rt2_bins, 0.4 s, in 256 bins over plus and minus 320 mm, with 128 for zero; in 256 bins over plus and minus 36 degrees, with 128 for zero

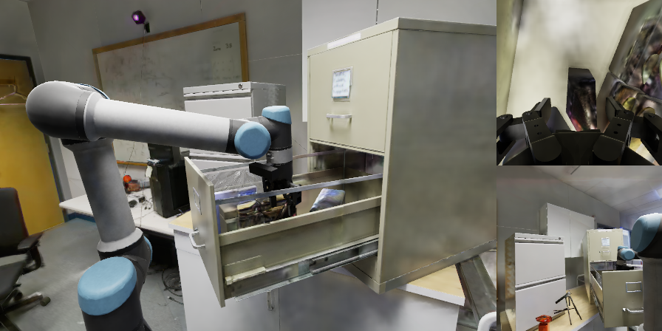R 428 -229 277, 12 3 -99, 30 95 6, 66. Camera -245 -558 594, 81 54 -23, 54 -84 -5

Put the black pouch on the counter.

0 128 130 120 128 128 114 56
